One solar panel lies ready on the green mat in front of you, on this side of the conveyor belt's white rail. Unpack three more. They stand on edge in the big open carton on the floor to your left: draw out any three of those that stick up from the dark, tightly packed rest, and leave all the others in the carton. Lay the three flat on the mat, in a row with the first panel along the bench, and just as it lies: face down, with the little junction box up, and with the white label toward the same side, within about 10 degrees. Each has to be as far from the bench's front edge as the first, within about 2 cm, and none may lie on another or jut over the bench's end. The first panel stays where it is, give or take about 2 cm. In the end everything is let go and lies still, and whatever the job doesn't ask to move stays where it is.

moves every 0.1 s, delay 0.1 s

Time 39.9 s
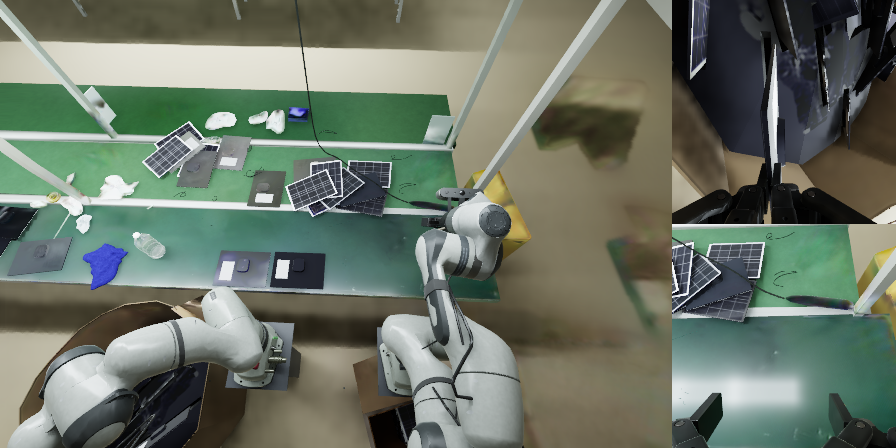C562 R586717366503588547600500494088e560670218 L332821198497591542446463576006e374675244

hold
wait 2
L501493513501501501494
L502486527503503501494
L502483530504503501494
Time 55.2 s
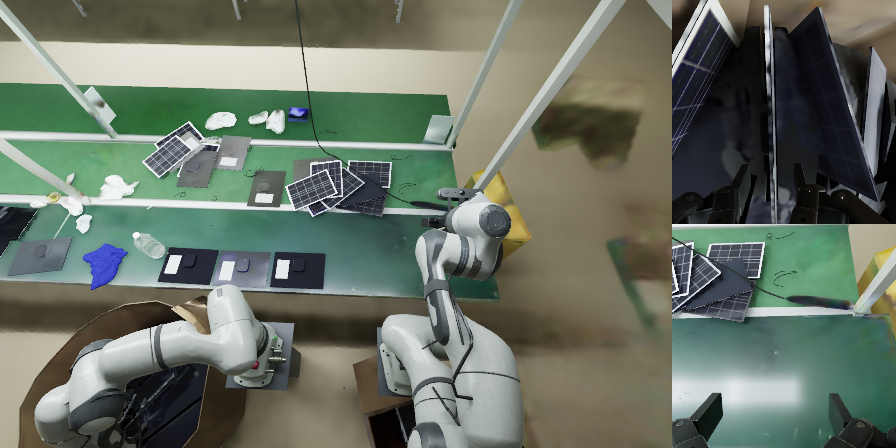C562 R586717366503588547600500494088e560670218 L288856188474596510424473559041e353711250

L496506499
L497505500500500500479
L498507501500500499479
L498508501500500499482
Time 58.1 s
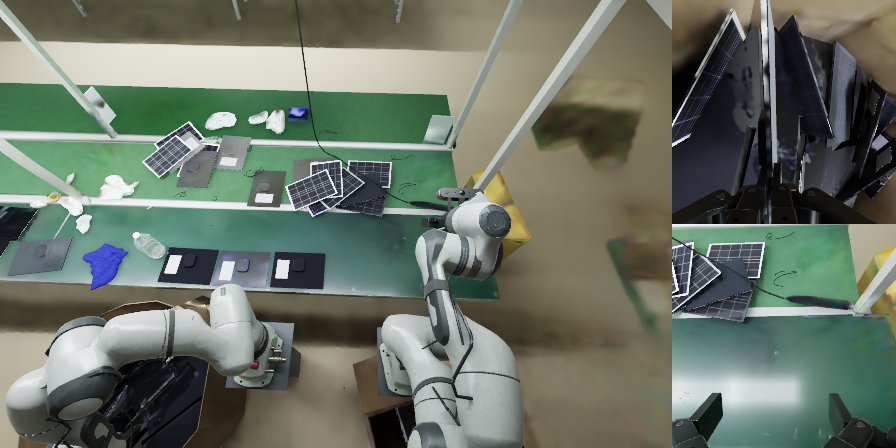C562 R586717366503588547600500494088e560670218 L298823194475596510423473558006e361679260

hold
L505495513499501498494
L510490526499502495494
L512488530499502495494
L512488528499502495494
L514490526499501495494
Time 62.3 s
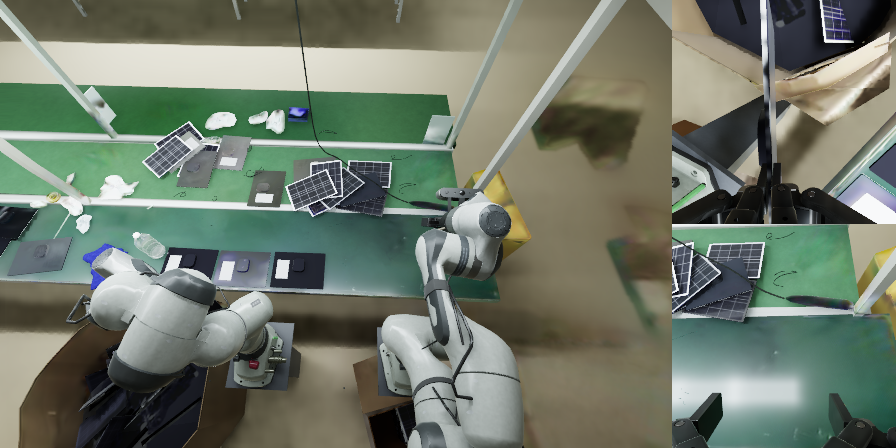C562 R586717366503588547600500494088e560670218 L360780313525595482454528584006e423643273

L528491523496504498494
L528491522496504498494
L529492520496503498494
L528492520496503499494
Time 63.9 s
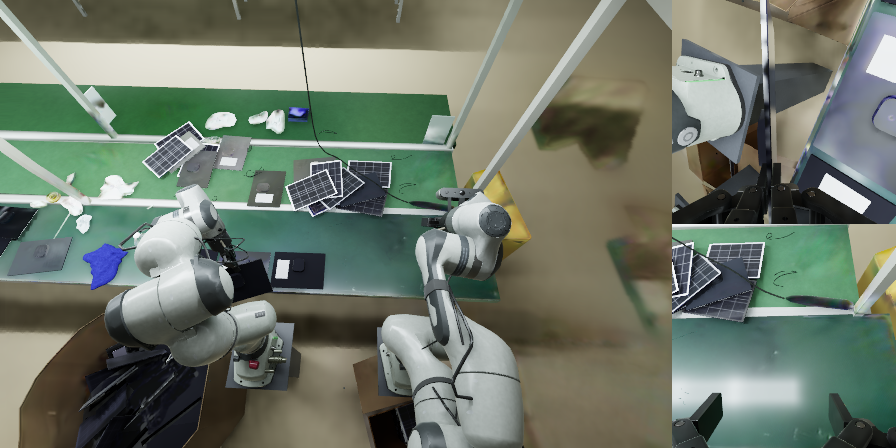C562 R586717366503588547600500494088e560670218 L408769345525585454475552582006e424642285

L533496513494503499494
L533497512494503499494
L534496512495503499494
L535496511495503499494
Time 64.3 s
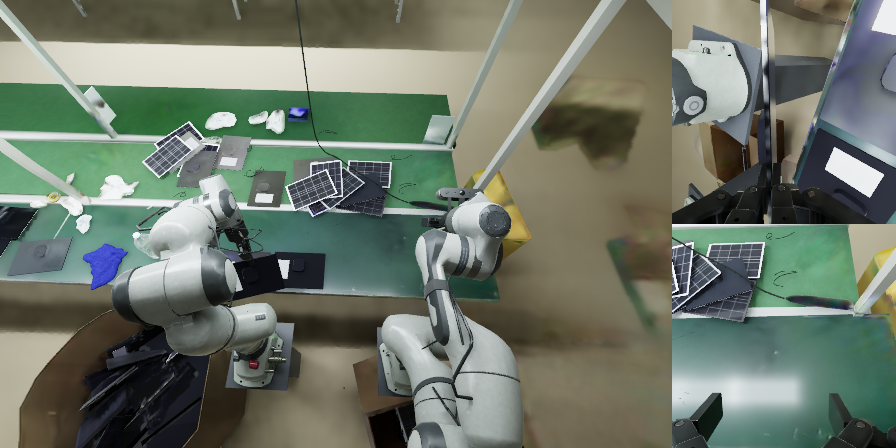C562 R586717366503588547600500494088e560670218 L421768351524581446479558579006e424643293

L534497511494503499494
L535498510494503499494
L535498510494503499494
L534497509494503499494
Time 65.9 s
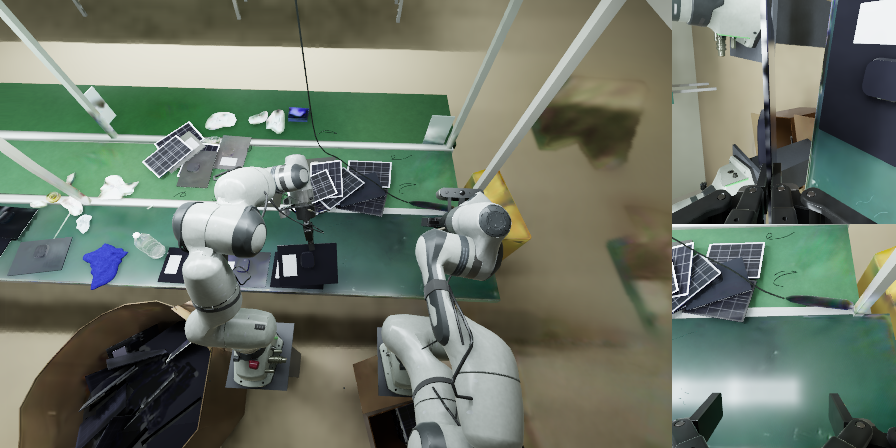C562 R586717366503588547600500494088e560670218 L478769366515560422494580560006e433657331

L534504505494502500494
L535504504494502500494
L535505503494502500494
L534506504494502499494
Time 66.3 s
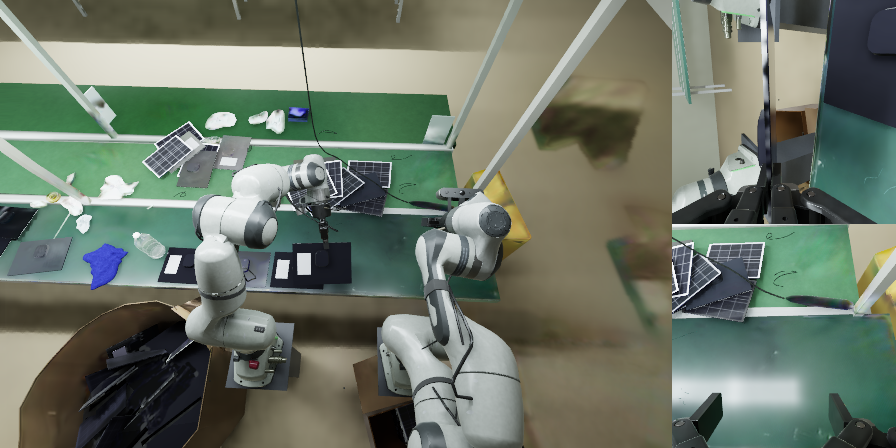C562 R586717366503588547600500494088e560670218 L492772368512554417497584554006e438666341

L534508504494502499495
L534508503494502500494
L534510503494503500494
L533513502494502500494
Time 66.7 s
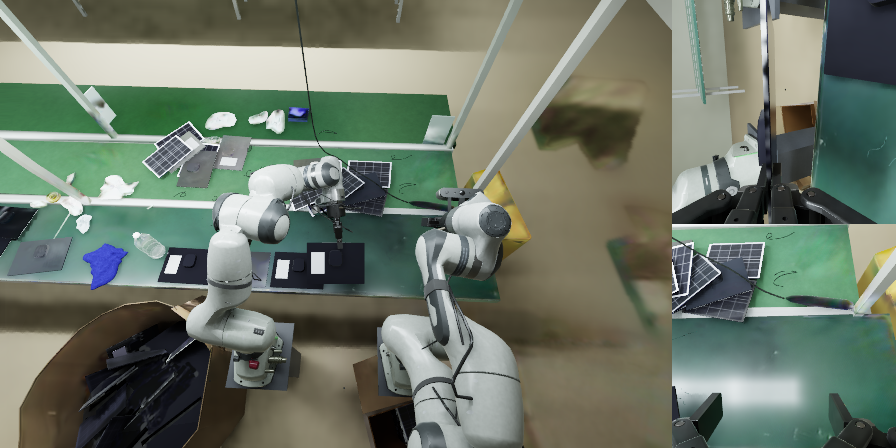C562 R586717366503588547600500494088e560670218 L506776370510548413499588548006e444677349

L532514502494502500494
L530515502494501500494
L528518502495501500494
L526523502496501500494
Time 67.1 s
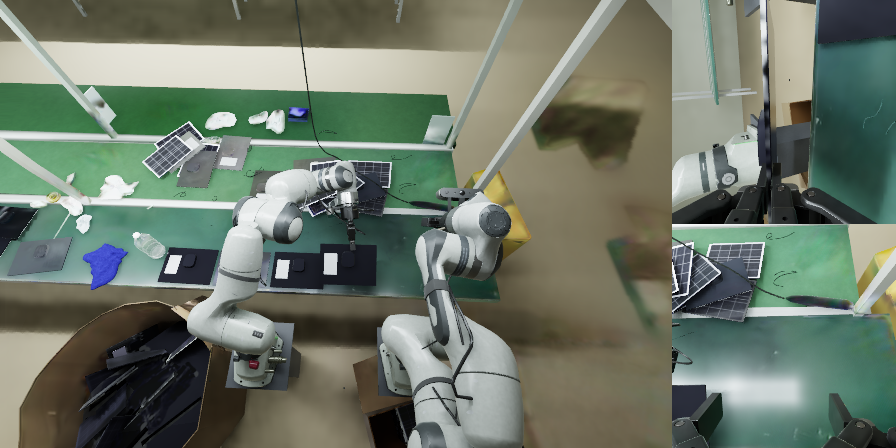C562 R586717366503588547600500494088e560670218 L518783371508541409501591541006e451692356

L522523501496501500494
L513512501497501500494
L506510501
L502511501
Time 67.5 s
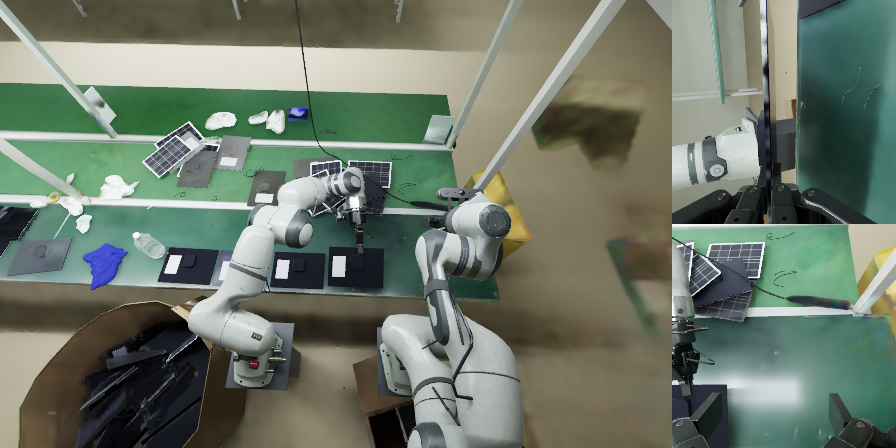C562 R586717366503588547600500494088e560670218 L526792371507538408501593538006e457706358

L502516499
L503516498
L502509500
L502506500
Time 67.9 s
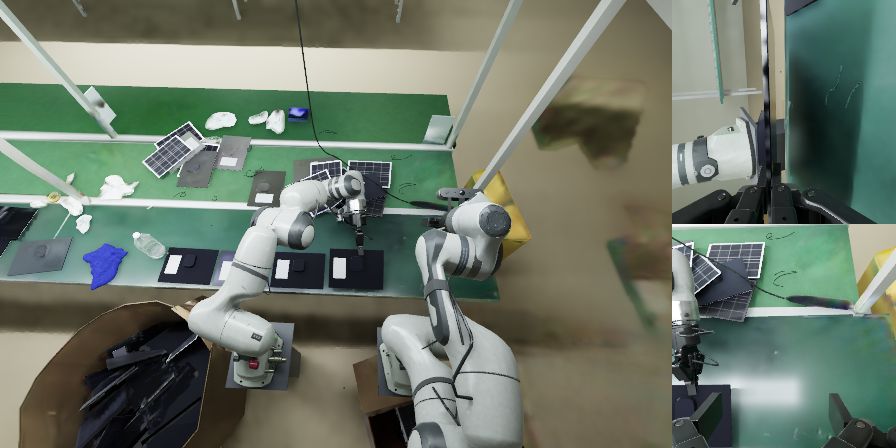C562 R586717366503588547600500494088e560670218 L526798372507538408501593538006e458710359

L501505499
L501506499
L500506500
L500506499
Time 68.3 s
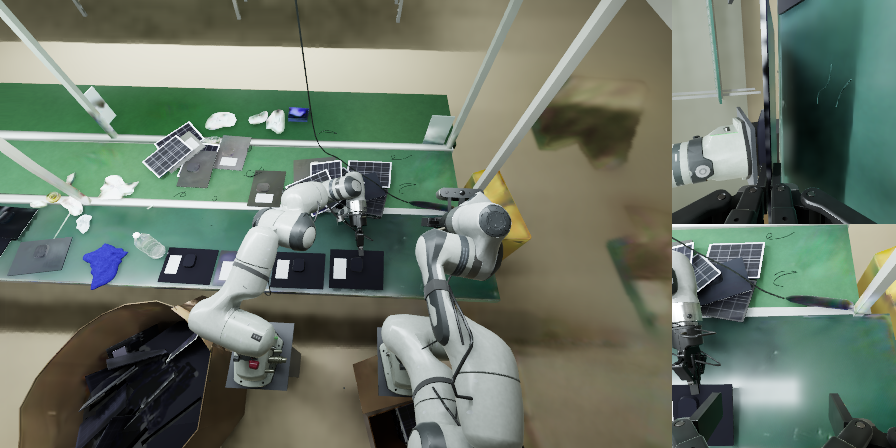C562 R586717366503588547600500494088e560670218 L527800372507538408501593538006e458713359

L500505498
L501502499
hold
hold
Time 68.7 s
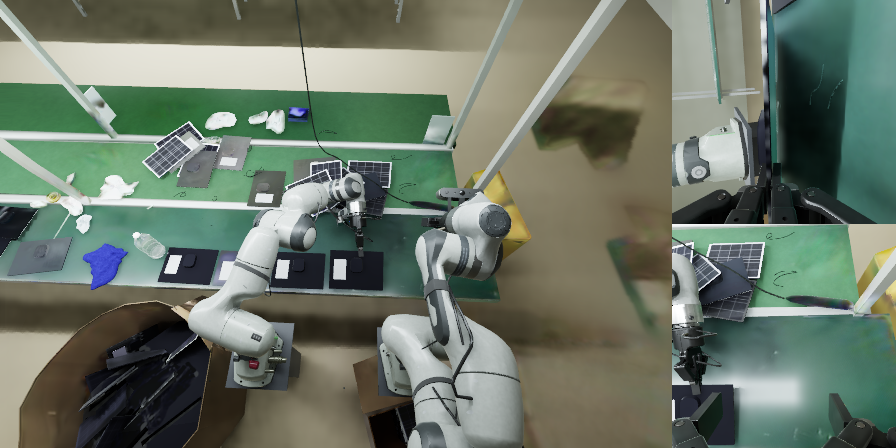C562 R586717366503588547600500494088e560670218 L527802372507538408501593538006e459714359

hold
hold
hold
hold
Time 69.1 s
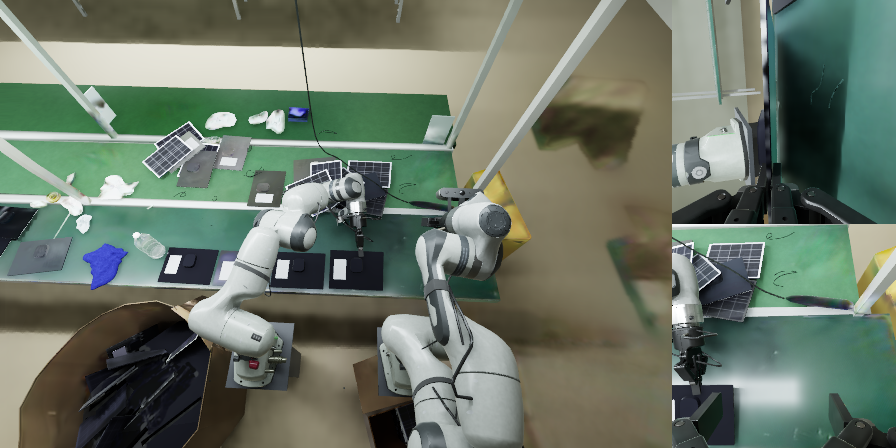C562 R586717366503588547600500494088e560670218 L527802372507538408501593538006e459714359

hold
L501502501500500500514
L501505503501500500510
L500508505505500499522
L500510506508500499513
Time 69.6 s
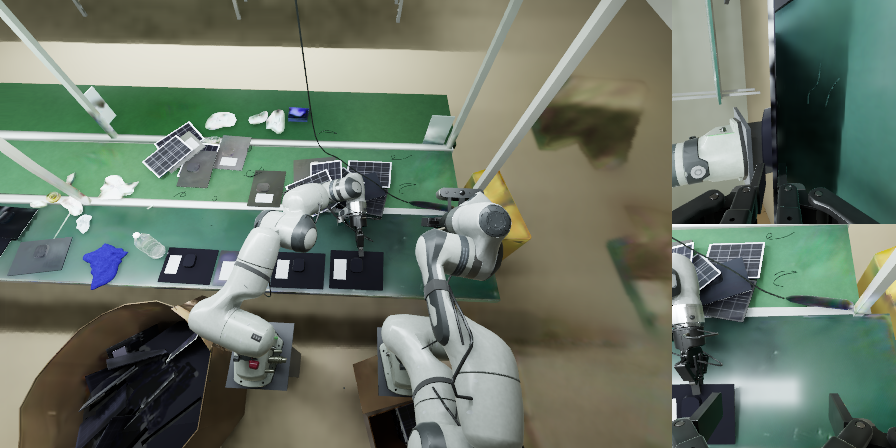C562 R586717366503588547600500494088e560670218 L527803372507538408501592539016e459714359

L500511506512500499510
L500513506515501499500
L499512508514501499500
L499508510510500500500
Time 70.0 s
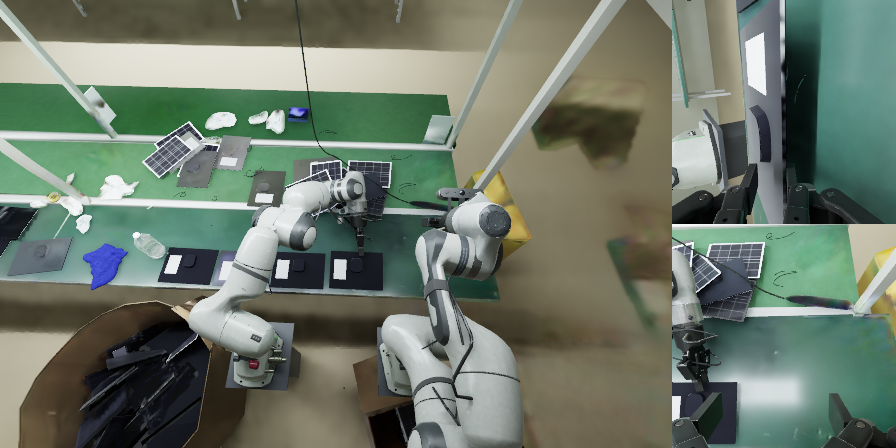C562 R586717366503588547600500494088e560670218 L527808376507554416503584554028e459707357

L499501517507500500500
L500496520505500499500
L501476522507500499512
L500462521510500500512
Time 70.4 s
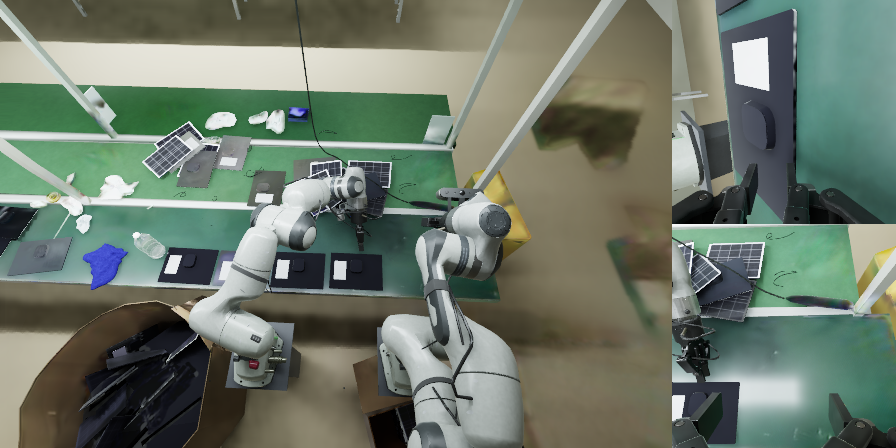C562 R586717366503588547600500494088e560670218 L528807383508562422503578562029e459701356

L499448517513501500530
L499446511515501500522
L499448505516500499540
L498448503516500499539
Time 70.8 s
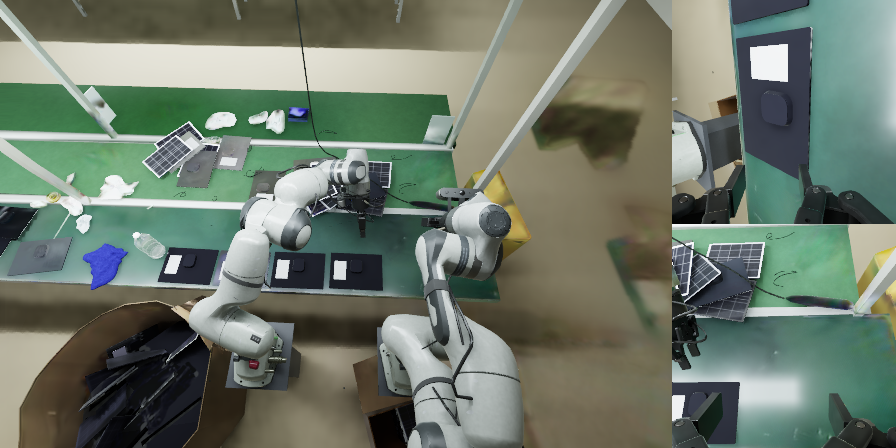C562 R586717366503588547600500494088e560670218 L528785390508575435504565576053e457685349

L497471500510500500530
L498496499503500500522
L500513500499500500513
L500507502
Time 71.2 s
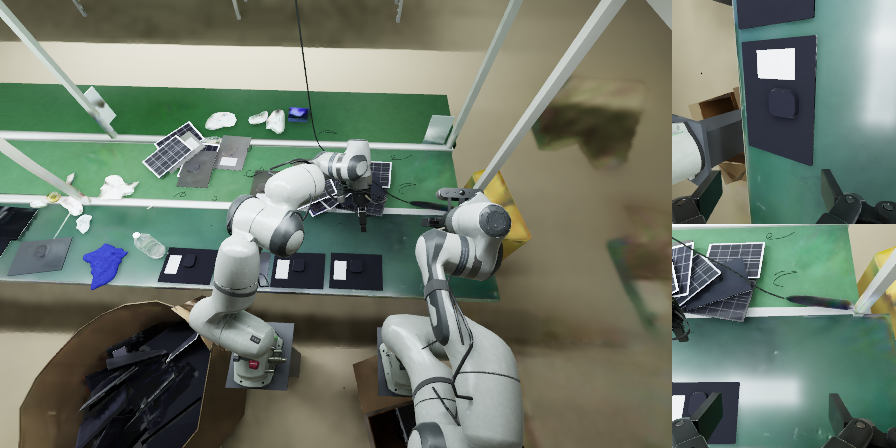C562 R586717366503588547600500494088e560670218 L528774390508582443504557582086e454672341

L500496502
hold
L499503499
L500503500
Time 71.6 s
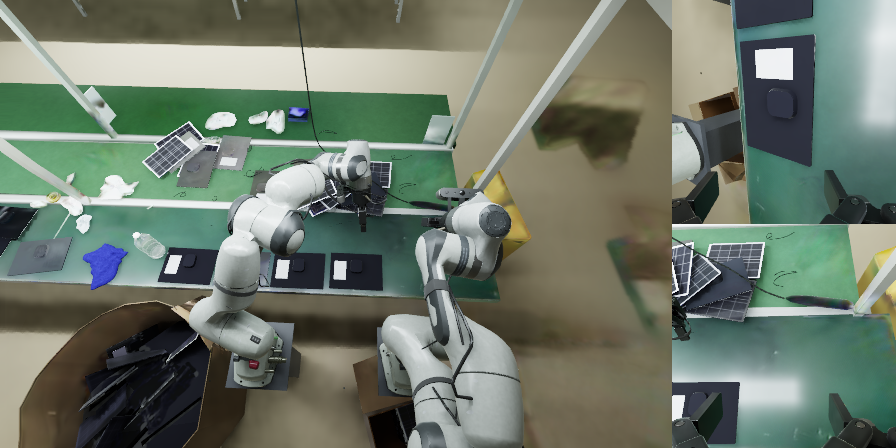C562 R586717366503588547600500494088e560670218 L528774390508582443504557582088e455673342

hold
hold
hold
hold
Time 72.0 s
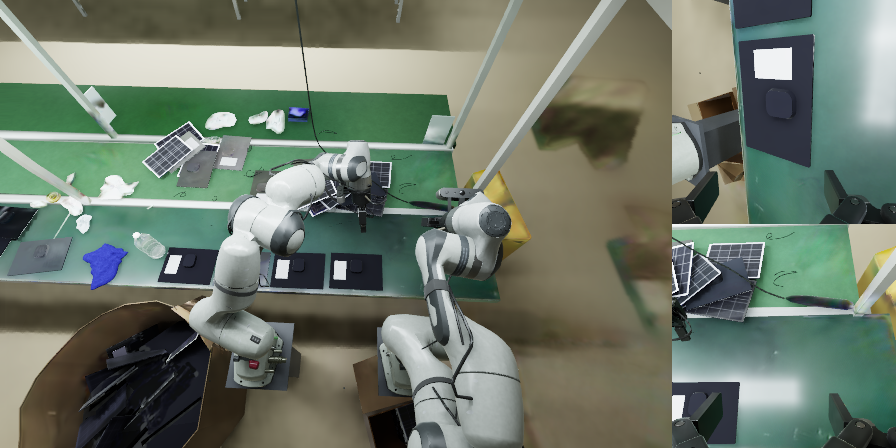C562 R586717366503588547600500494088e560670218 L528775390508582443504556582088e455673342

hold
hold
hold
hold
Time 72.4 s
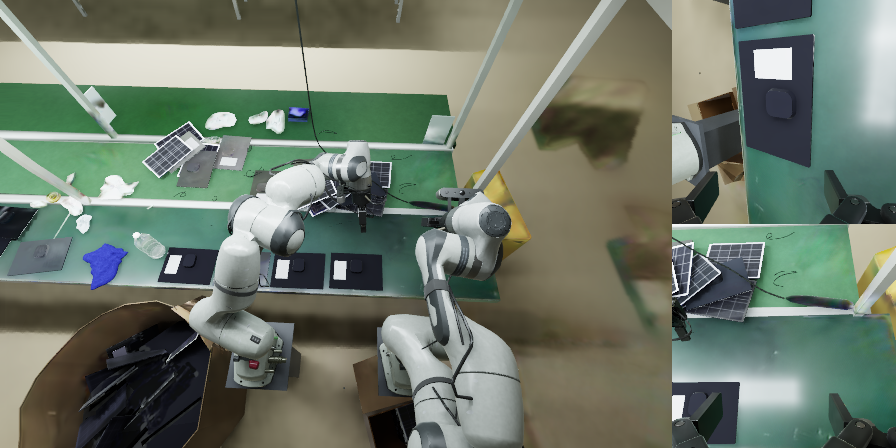C562 R586717366503588547600500494088e560670218 L528775390508582443504556582088e455673342

hold
hold
hold
hold
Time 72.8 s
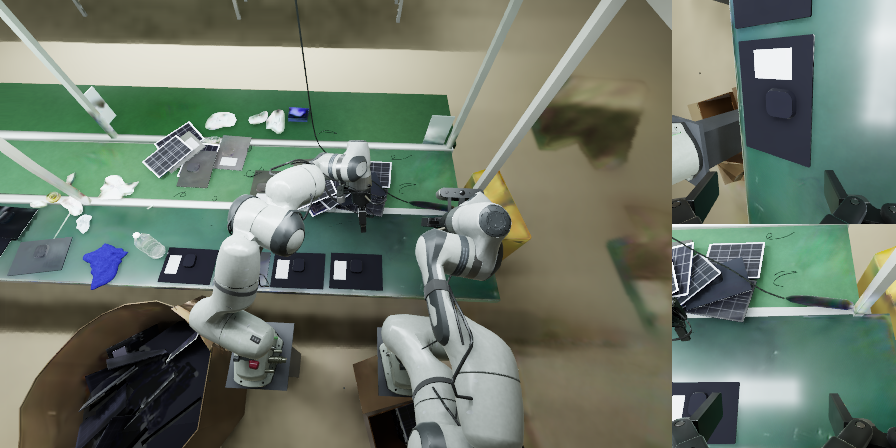C562 R586717366503588547600500494088e560670218 L528775390508582443504556582088e455673342

done
